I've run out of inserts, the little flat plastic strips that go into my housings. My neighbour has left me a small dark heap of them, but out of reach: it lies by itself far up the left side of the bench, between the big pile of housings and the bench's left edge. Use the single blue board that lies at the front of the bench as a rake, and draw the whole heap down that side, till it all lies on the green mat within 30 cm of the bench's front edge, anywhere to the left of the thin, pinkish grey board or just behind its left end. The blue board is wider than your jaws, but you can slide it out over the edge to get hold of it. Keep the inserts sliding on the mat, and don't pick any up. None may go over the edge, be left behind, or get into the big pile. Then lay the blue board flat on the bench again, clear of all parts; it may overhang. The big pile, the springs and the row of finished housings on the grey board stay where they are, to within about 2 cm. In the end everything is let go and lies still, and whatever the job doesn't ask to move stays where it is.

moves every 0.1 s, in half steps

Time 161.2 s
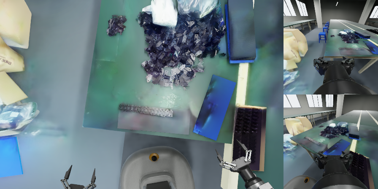C586 R594735210467560573592501540103e617685067 L435731187512556582599497487104e469699047

R503504512498498496460
R505508526497494492460
R511516557494488483460
R517526579487484475462e627504622
R522526604486478469474e672454675
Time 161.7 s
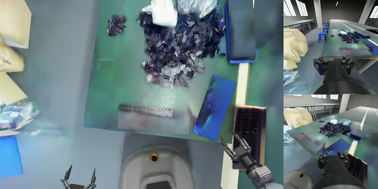C586 R596738224470570565587492549045e635685087 L435731187512556582599497487104e469699047

R525534612484474464486
R532538615483476460500
R534540615483476460500e588338747
R538540616481476460500e531384724
R549536623483476458500
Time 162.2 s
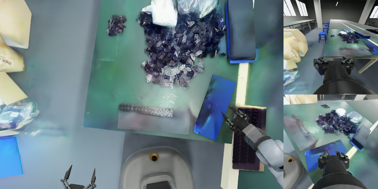C586 R600747249480585549570477568037e662657139 L435731187512556582599497487104e469699047

R548540637483470458500e465456694
R555522626485478457500e461422684
R573522658481472444500e434400725
R591522691478466432500e405400753
R615518726478460418500e372396777
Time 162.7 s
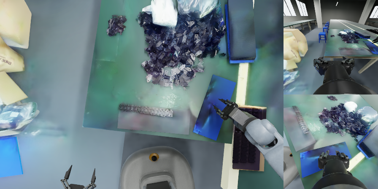C586 R594758257479590539560481577037e658659157 L435731187512556582599497487104e469699047

R637506742482460416500e353394769
R654490746488464417500e342398744
R657474721498476430500e361414686
R633468674505492453500e395450615
R571486586506504483500
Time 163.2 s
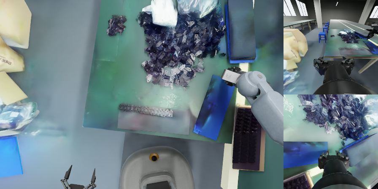C586 R612763296510595530533469589037e632649198 L435731187512556582599497487104e469699047

R530526513
R508516503
R502504502
hold
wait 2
R500506498
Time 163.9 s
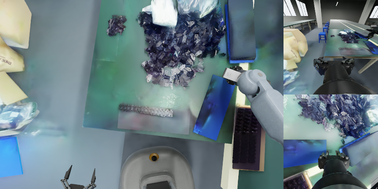C586 R614766297511595529533469589037e630651199 L435731187512556582599497487104e469699047

R500510496
R498512496
R498508498
R496508498
R498508498
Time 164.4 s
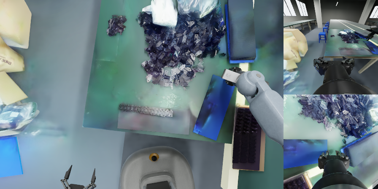C586 R614769296511595529533469589037e629652199 L435731187512556582599497487104e469699047

R498508496
R496508496e496492504
R494510497e495492505
R498508496
R498512496
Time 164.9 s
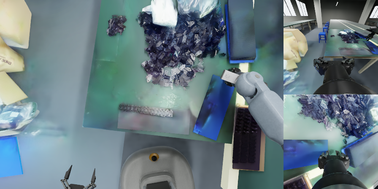C586 R614770295511595529533469589037e629651200 L435731187512556582599497487104e469699047

R497516494
R500500500
R500500500500500500500
R500500500
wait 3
R497502492
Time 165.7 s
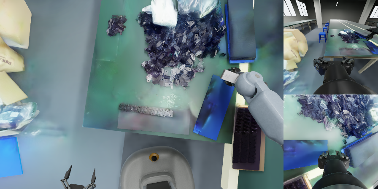C586 R614770296511595530533468589037e629651200 L435731187512556582599497487104e469699047

R494504485
R491504479498498500500
R489506475
R489508473
R487510471
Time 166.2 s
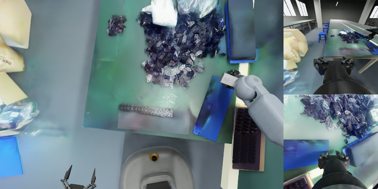C586 R613770293512594531533467589036e632650198 L435731187512556582599497487104e469699047

R483508462e509484493
R478508452e513482490
R478510448496496500500
R478512448
R478512446
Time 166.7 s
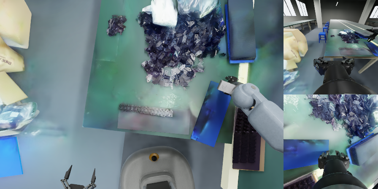C586 R610770285512594531532467588035e635647195 L435731187512556582599497487104e469699047

R477510444
R475510445494498503500e511484491
R476510448e507482495
R483510462
R486510465
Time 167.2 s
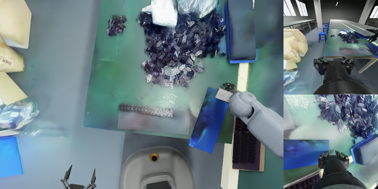C586 R607770277511594531532467589035e638645192 L435731187512556582599497487104e469699047

R488510463
R485510461e500484500
R486508465e496478504
R491506473
R491506475
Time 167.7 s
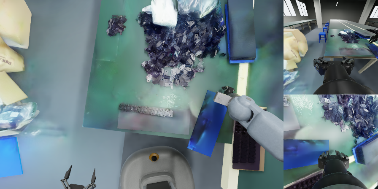C586 R605769272511595531532468589035e638642192 L435731187512556582599497487104e469699047

R491508475
R491510473e491480509
R491508471e487474512
R491508475
R494510481
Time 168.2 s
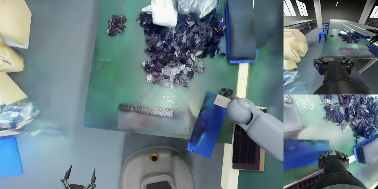C586 R604769270511595531532467589035e638638193 L435731187512556582599497487104e469699047

R494510485
R494510485
R500500500500500500500
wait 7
R500486500500500500511
R500472502500500500511
R499464494506496499507
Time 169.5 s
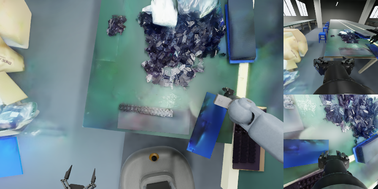C586 R604766270511594531532467589044e639637191 L435731187512556582599497487104e469699047

R499462488510494497500e516464480
R490472451520484496500e533470458
R482474432532474494500
R475486390534470496500
R466480383540466495500
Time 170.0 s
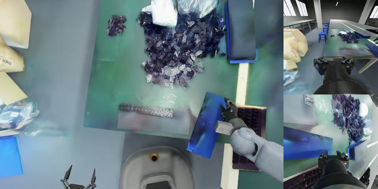C586 R604759256508582557512442581045e650635176 L435731187512556582599497487104e469699047

R464484369540472497500
R465490361536476498500
R471496358532484500500
R476498362530490502500
R480502361529492503500
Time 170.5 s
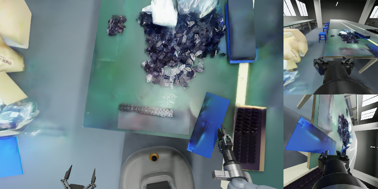C586 R598755227499558581500419558045e658643161 L435731187512556582599497487104e469699047

R480504363529492503500
R480506365528490501500
R482508365530490500500e520606393
R488508368530492500500e535584317
R497494359538494498500e528574257
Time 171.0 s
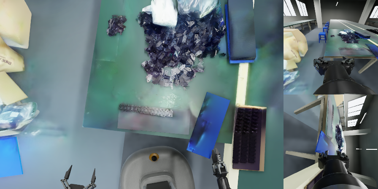C586 R590755199490538592501408538045e657664158 L435731187512556582599497487104e469699047

R509506352542496495500e510572231
R520518347541500493500e491568219
R541548368537508492500e471568236
R558576392529514491500e452568266
R562586442519514488500e450552333
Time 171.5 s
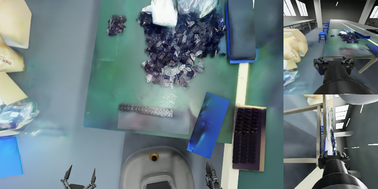C586 R586762179488513598506401514045e653682117 L435731187512556582599497487104e469699047

R544576501505510489500e461536422
R515530557506504497500
R504510564
R500502566
R498500567e490508487
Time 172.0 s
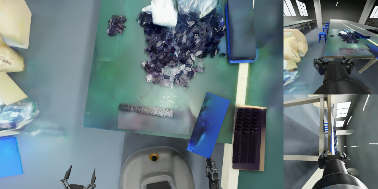C586 R589771190491512599504401512045e648688111 L435731187512556582599497487104e469699047

R498498555e489506473
R504496536
R502498518
R501494510
R500496504
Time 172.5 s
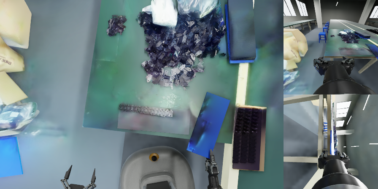C586 R589771196492511599504401512045e646689108 L435731187512556582599497487104e469699047

R500496504
R500496504
R502496504
R502496504
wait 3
R496500500500500500460 L500500500500500500460
R492500501500500500460 L500500500500500500460
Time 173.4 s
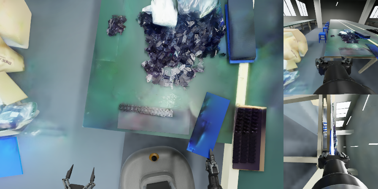C586 R589770197492511599503401511024e646689108 L435731187512556582599497487084e468698046

R494500501500500500467 L500498500503502506460e473468477
R496500498500500500486e491500473 L502498500505506511472e464456468
R498506496498500500491e488500467 L510500497509512521484
R501510494496502500492 L510496501514516531493
R504496498498500498492 L512494501517520538500e488450469
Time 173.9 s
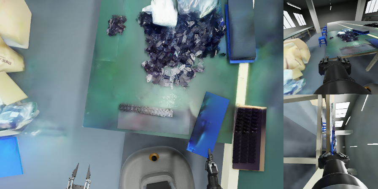C586 R587769197492509599504400509009e645690105 L435730188510551586597515480047e465691041

R504482504 L512492499519520544500e482444468
R508450513500496498492e518460484 L514496496519522544500
R509422523504494498492e528444485 L512496499519522542500
R508402529508492497493 L508496499519522544500
R502392532510490497494 L510496499519522544500e483474490
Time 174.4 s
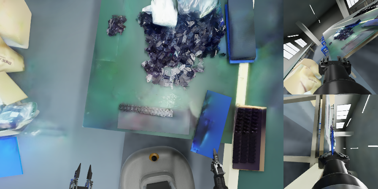C586 R590756200488511599500401511007e653676108 L438726189510535593572562469046e464683036

R488388534510478499494 L510496499519520544500e477476491
R475390531510470501494e542406545 L512496499519522544500
R461400525510460501494e536404562 L510496499521522542500
R450412518508452503494 L506494501521520542500
R443426513508444503494 L506492501521522542500e466496504
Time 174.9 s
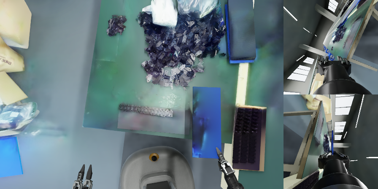C586 R585737205462508592498400508007e663654125 L440723189517523596537589472046e463682036

R437434510508440503494 L508488503521524542500e444488505
R434442506506440501494 L516492500519530538500
R434446504506440501494 L518488500520534534500
R432448500506438503494 L515478504516542520500e383482532
R432448502506438503494 L519472506510550503500e334454548
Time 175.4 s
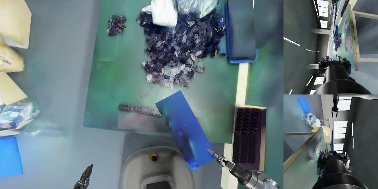C586 R569723206418506556497400506007e658633159 L446717191545511589500599487046e439678043

R434448504506438503494 L525476503504554498500
R436448500507438505494 L521478504501552494500
R437450499507440505494e484492532 L526478501501554492500e307358652
R437454497506440503494e480500539 L524484499499554494500e344366680
R440456501506440503494 L524488499502556498500
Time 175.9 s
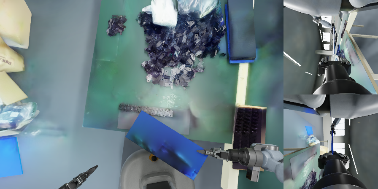C586 R556713206401503512498400504007e652627172 L454708192580504560501600492046e396652072

R439456499506438503494 L522482501504554498500
R445462496506440501494e443502577 L521482504512550497500
R468480498504466502494e481516528 L514496502506530497500
R490496501504492502494 L495502507495506505500
R481488492502474502494 L504490500496520504500
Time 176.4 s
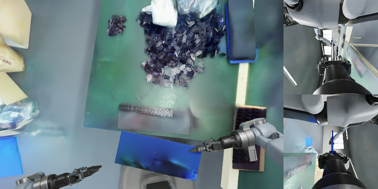C586 R546705207403501478498400501007e642625186 L459705192595499530502600497046e386643102

R465474490502460502494 L514474502502536504500e500426639
R460472501504462504494e477528529 L513470509509538505500e510424652
R479488494502474502494e519552494 L503490506504524504500
R486490502504486504494 L502500500502514502500
R494494501504492502494 Le497516494
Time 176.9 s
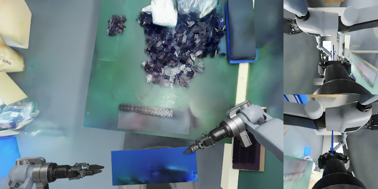C586 R540701206412501453499400501007e637632192 L462700192600501505499600500046e387634125

R498496500 L498498504
hold
R502500496
R502500496
R500500496
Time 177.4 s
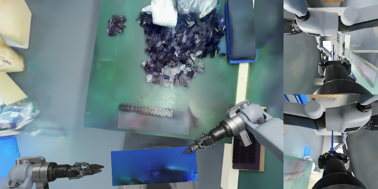C586 R540700206412501452499400500007e638633192 L462700192600500505500600501046e387635125

hold
hold
hold
hold
hold
L512502501
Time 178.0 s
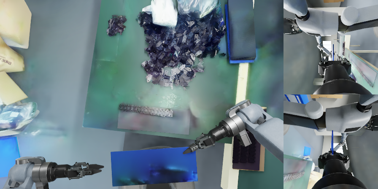C586 R540700206412501452499400499007e639633191 L462700192600500505500600501046e387635125

L524502501498498500500
L544502499
L556500499e505484526
L562498499e508478537
L560500497
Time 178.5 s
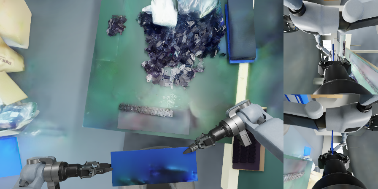C586 R540700206412501452499400499007e639633191 L474701193600501506499600500046e388632129

L558500499
L558498499
L544498499
L530498496e510484531
L514500498e509484525
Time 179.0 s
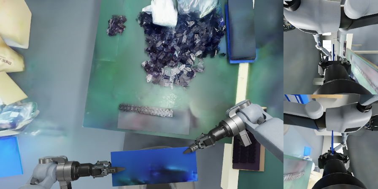C586 R540700206412501452499400499007e639633191 L484701194600500506500600500046e389631134

L506498497
hold
hold
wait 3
L500500500500500500460
L500500500500500500460
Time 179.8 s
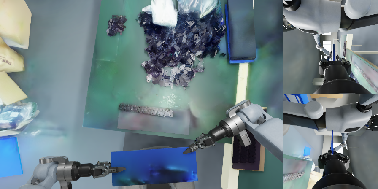C586 R540700206412501452499400499007e639633191 L485700193600500506500600500024e389630135

L500500500500500500466
L500500500500500500486
L500500500500500500494
L500502500500500500494
L500502500500500500494
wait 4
R502500500500500500540
R502500500500500500540
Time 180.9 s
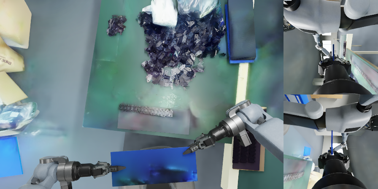C586 R540700206412501452500400499023e639633191 L485701193600501506499600500007e389630135

R500500500500500500532
R500500500500500500513 L500496500
L500496500
L500496500
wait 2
R513500507500506500500
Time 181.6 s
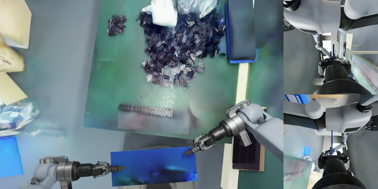C586 R540700206412501452500400499045e640633190 L485701193600501506499600500007e389630135

R526500515500510500500
R550500528500520500500
R569500542500528500500 Le506490515
R585502534500536500500 L500500514498496500494e508484517
R587502522500540500500 L497500529496492504494
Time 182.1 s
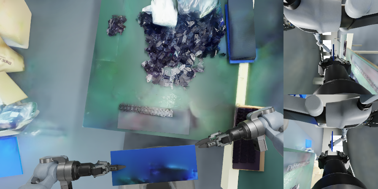C586 R556700214403501474500400499045e650635175 L485700195600501508499600499007e390628137

R583500500498540500500 L492502549495488509494
R575498489498540502500 L490500566493484509494
R567494486500536502500e546544347 L486502584489478511494e518462530
R559494487500532502500 L483502597488474514494e525452537
R541494491500522500500 L483504599490476517494
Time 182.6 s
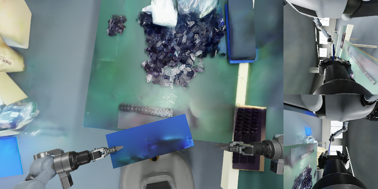C586 R575700212400500507500400499045e663642141 L482701216596511526491599488007e394620142

R525500489498514498500 L482504599488474516494
R509498495 L482502601488474516494
L482502603488474516494
L480502605490474517494
L480502603490474517494
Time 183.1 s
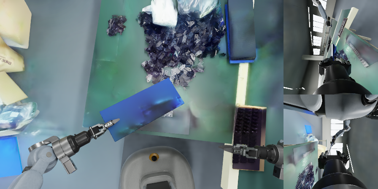C586 R577700211401500512500400500045e663641136 L478701243584528546483595473007e401610151

L478502605488472518494
L478502607488472518494
L479500609488474518494
L477498611488474518494e538482536
L477494615490472517494e534488534
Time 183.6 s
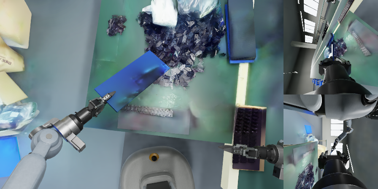C586 R577700211401500511500400500045e663641136 L473702270565546560480587456007e413602162

L476494618490470515494
L480498617488472518494
L476496622488470520494
L475494626488468520494e555510554
L475492626488470520494e553524556
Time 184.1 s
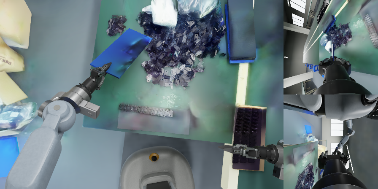C586 R577700211401500511500400500045e663641136 L468703299539563567481577439007e428602176

L473488630490468517494
L472486634490468517494
L474490624492472517494
L473492616494472515494
L478512589497480510494e548590551
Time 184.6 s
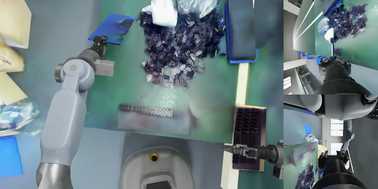C586 R577700211401500511500400500045e663641136 L464705326514574566488567427007e447615192

L486526570501488506494e533594538
L485542544500492502494
L494542533
L495528523
L494520517
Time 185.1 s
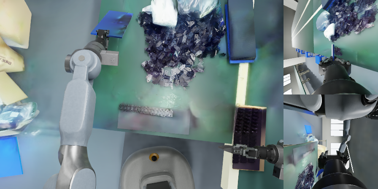C586 R577700211401500511500400500045e663641136 L464716334511575565490566426007e453632198

L493504513
L495496509
L497490506
L498492504
L498494504
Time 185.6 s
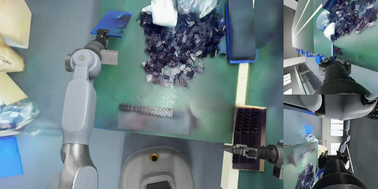C586 R577700211401500511500400500045e663641136 L463717335511575566490567426007e454634198

L498494504
L498494504
L496496500
L498498500
hold
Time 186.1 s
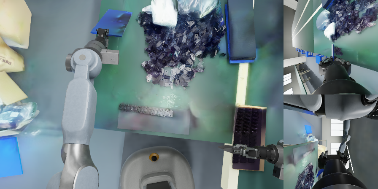C586 R577700211401500511500400500045e663641136 L463716336510574566490567426007e454634199

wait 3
L496502504
L493504507
L491508507502500500494
L491510505
L491510505
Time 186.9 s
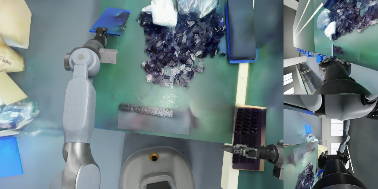C586 R577700211401500511500400500045e663641136 L462716337510573567490568427007e455637199

L492508503
L500510500
L502514496
L504516496e483508496
L501518494e481508496
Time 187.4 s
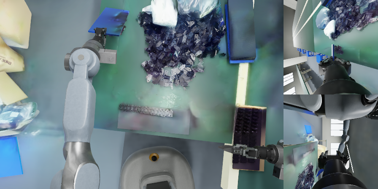C586 R577700211401500511500400500045e663641136 L460718338509573567489568427007e454639199

L505518493
L505518493
L503518494
L501518494
L501516494
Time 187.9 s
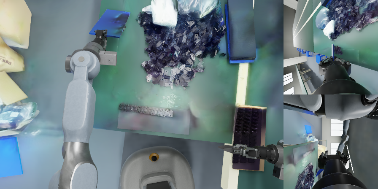C586 R577700211401500511500400500045e663641136 L460721337510573567490568427007e452640199

L501518494
L501518494
L501518494
L499518494e485510496
L499520492e483512496
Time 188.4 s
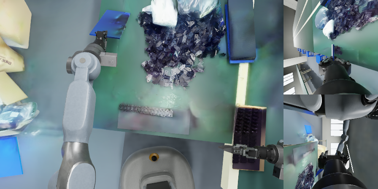C586 R577700211401500511500400500045e663641136 L460723336509573568489569428007e451641198

L503524490
L505526489
L505530487
L500500500500500500494
L500500500
